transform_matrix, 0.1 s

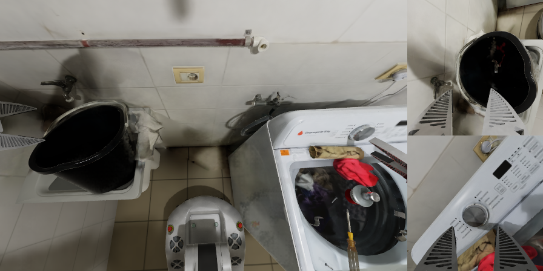R 648 -584 99, 86 12 -50, -29 -69 -67, 89. L 711 487 203, 46 11 -88, -88 -10 -47, 78. Camera 532 23 560, 36 -2 -93, -3 -100 1
right matrix: 0.422 -0.295 0.857 0.648 -0.718 -0.685 0.118 -0.584 0.553 -0.666 -0.501 0.099; gripper: 0.089
left matrix: 0.143 -0.878 0.456 0.711 -0.989 -0.105 0.108 0.487 -0.047 -0.467 -0.883 0.203; gripper: 0.078

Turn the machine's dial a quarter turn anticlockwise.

right matrix: 0.401 -0.316 0.860 0.655 -0.744 -0.660 0.105 -0.589 0.534 -0.682 -0.500 0.102; gripper: 0.091
left matrix: 0.143 -0.878 0.456 0.711 -0.989 -0.104 0.108 0.487 -0.048 -0.467 -0.883 0.203; gripper: 0.080
